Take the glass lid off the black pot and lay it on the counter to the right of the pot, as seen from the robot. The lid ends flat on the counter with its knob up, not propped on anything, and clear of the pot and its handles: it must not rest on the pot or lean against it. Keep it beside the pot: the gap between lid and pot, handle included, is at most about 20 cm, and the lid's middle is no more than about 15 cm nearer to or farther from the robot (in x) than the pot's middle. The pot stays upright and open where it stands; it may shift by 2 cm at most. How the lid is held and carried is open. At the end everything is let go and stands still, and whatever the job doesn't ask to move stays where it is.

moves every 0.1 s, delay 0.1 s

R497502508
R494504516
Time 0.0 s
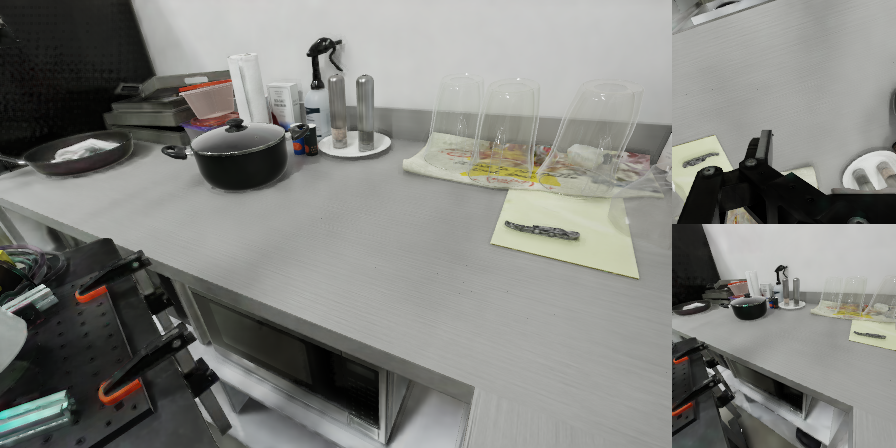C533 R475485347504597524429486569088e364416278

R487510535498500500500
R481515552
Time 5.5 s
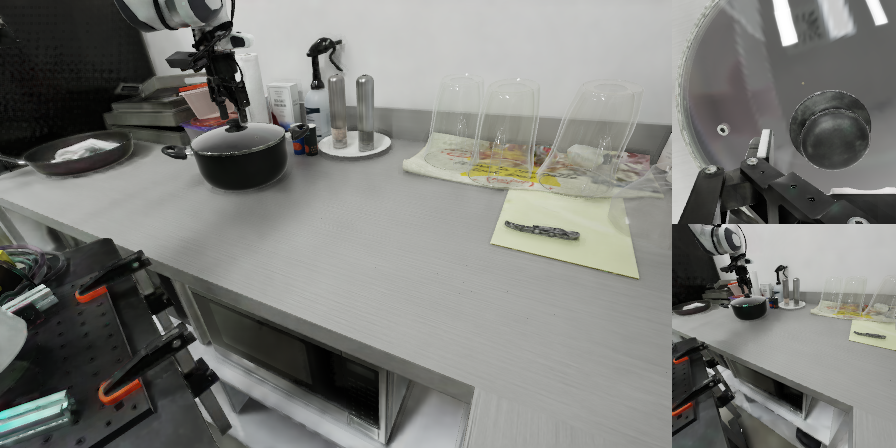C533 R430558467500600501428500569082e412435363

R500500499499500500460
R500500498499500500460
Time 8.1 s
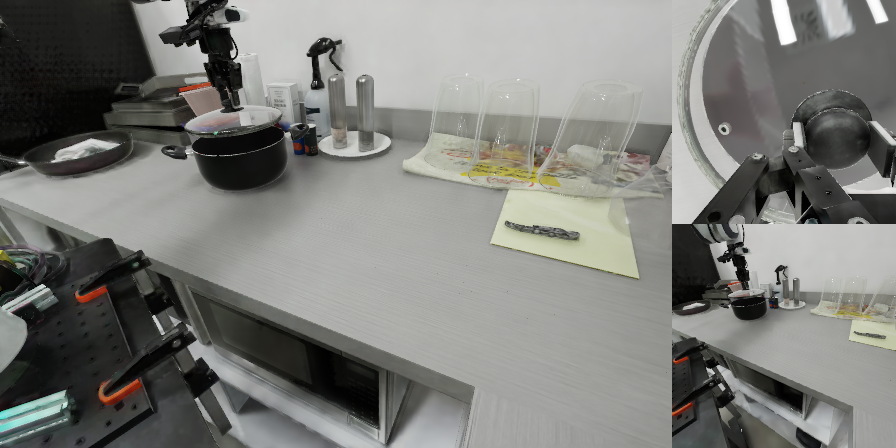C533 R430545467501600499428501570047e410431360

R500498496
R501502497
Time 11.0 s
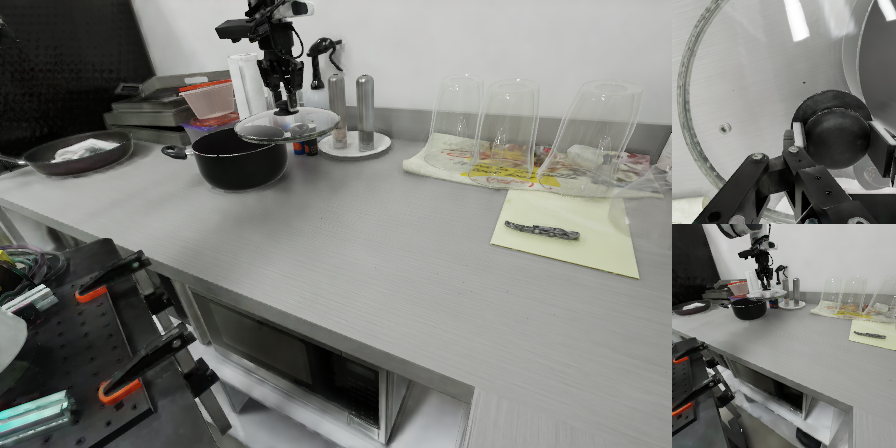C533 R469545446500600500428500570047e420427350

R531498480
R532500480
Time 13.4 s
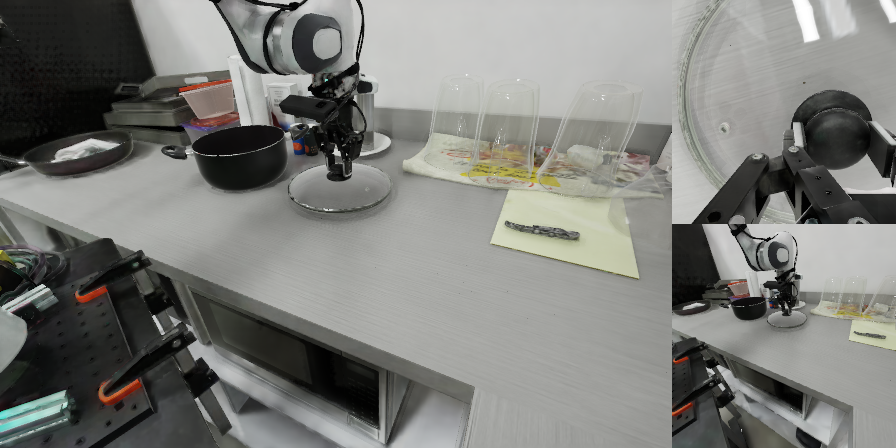C533 R496579429499600501429498570047e437443354

R506514504
R506513504
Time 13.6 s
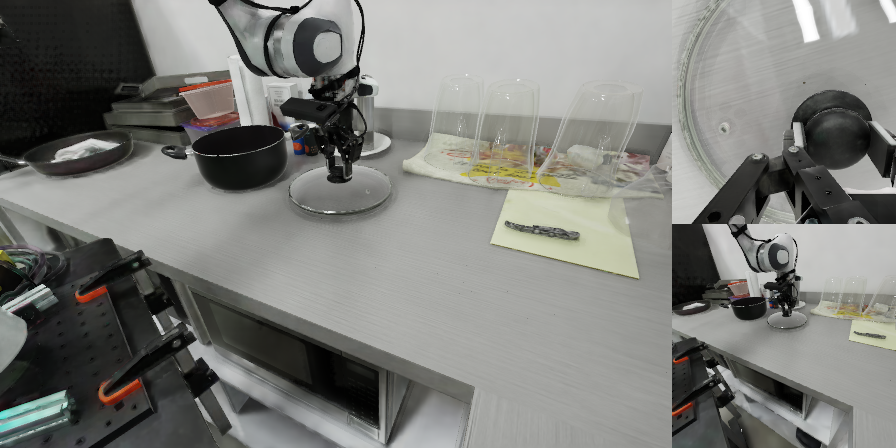C533 R496580429499600502429498570047e437444354

R506510504498498498490
R506508504498498498490
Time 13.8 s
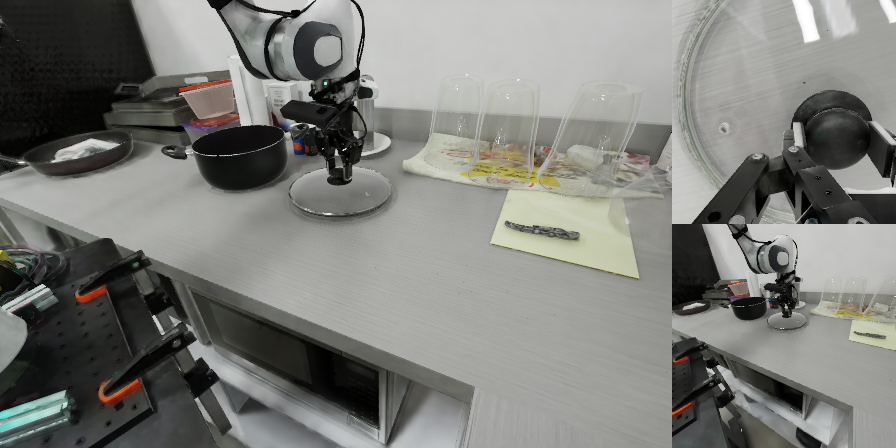C533 R496581429499600502429498570047e438445355

R506506504498498498490
R506505504498498498490
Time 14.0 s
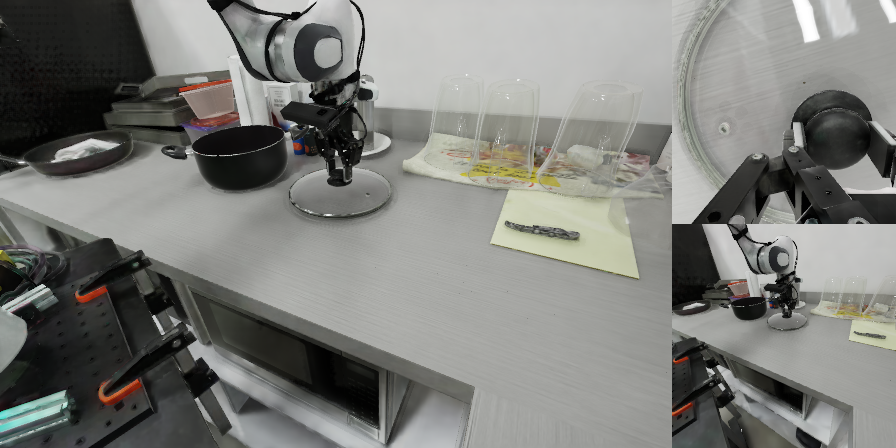C533 R496582429498600502429498570047e438445355

R506505503498498498490
R506505503
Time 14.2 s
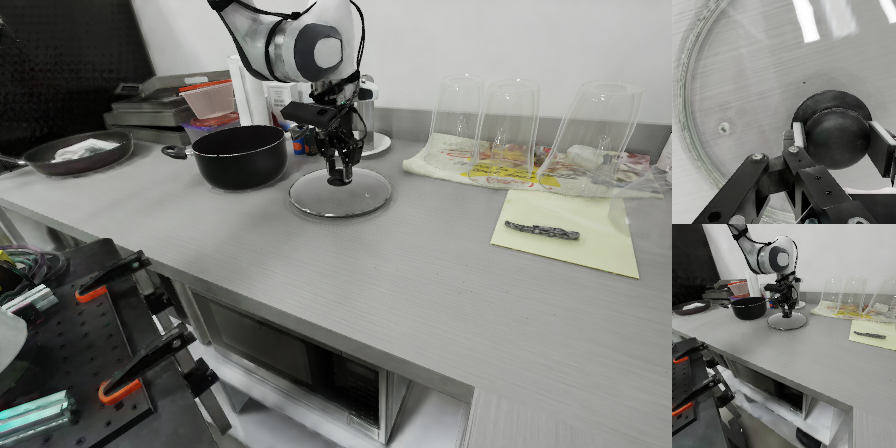C533 R496582429499600502429498570047e438445355

R505505502
R504504501
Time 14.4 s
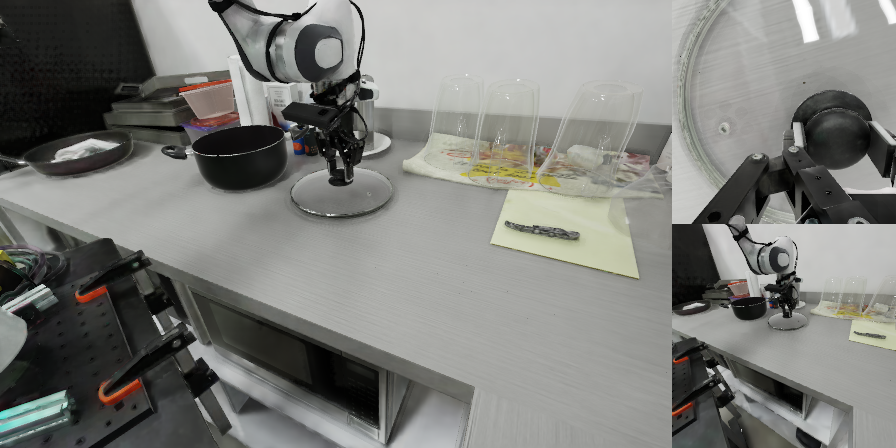C533 R497582430500600501428499570047e438446356

R502503500
R500502499
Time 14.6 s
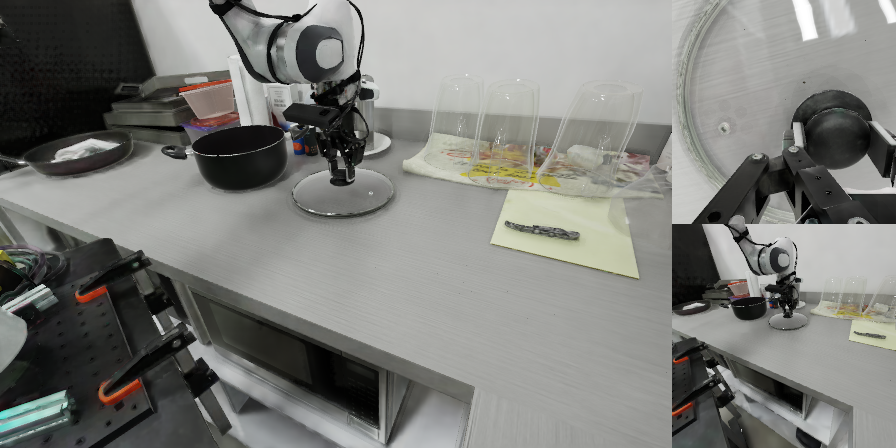C533 R497582430501600501428500569047e438447356

R499502497
R498502496
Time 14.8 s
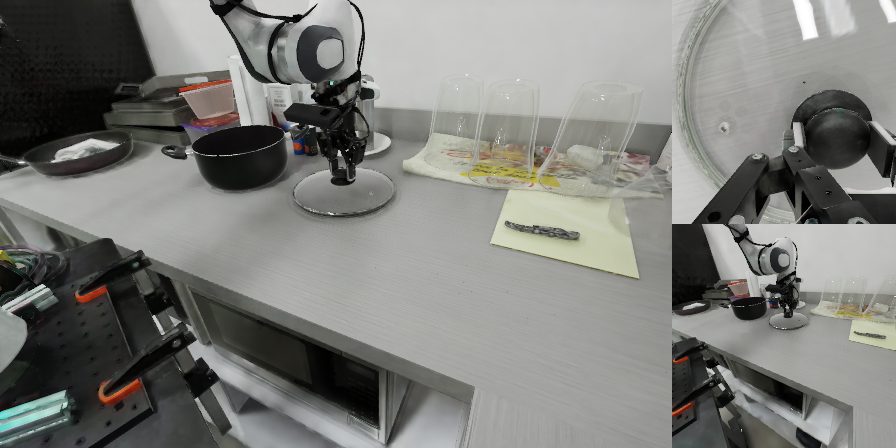C533 R498582431501600501427500569047e438447357

R498502496
R498502496
R498502496
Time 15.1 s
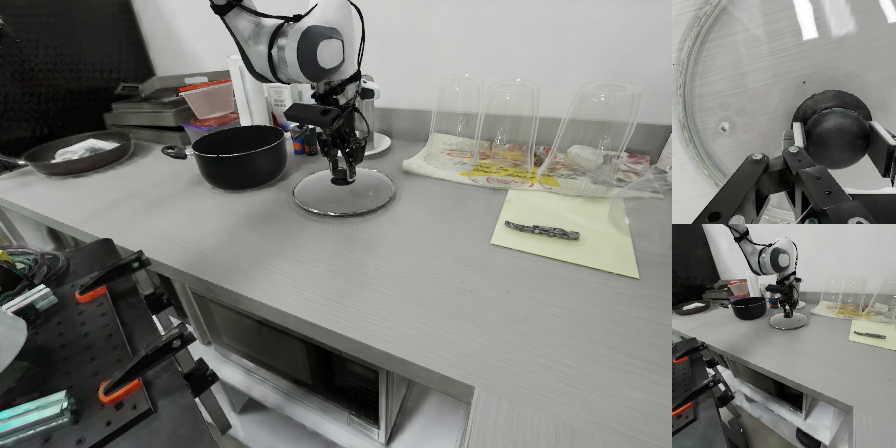C533 R498582431501600501427500569047e438447357

R498502497
R498502497
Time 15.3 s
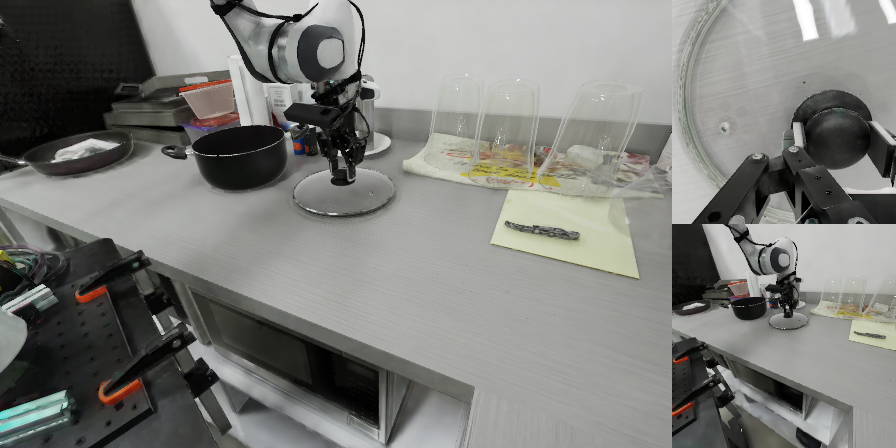C533 R498582431501600500427500569047e438447357

R499502497
R499502498
